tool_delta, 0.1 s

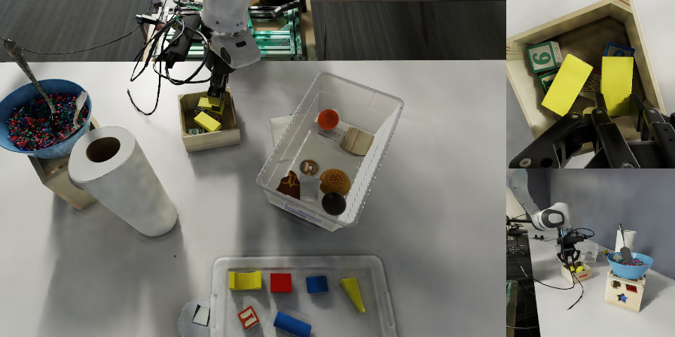R -93 610 514, -16 98 -9, 15 11 98, 28. Camera 670, -1 88 48, 100 1 0

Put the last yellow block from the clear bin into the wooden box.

R495493512502500500472
